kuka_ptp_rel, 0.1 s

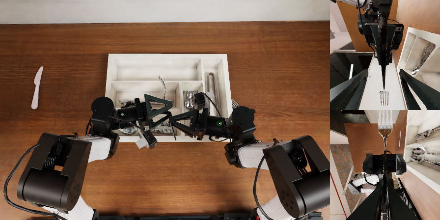R joints 18 99 26 73 -64 90, 280 -1 172, 16 99 0, -2 0 -100, 9. L joints -14 101 32 69 65 92, 315 14 170, 19 -98 -1, -2 0 -100, 68. Camera 30 35 886, 37 -2 -93, -2 -100 1

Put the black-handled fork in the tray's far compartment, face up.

R: PTP_REL {A1 -0.04, A2 0.03, A3 0.13, A4 -0.06, A5 0.06, A6 -0.13}
R: GRIP(0.0)
L: GRIP(65.5)
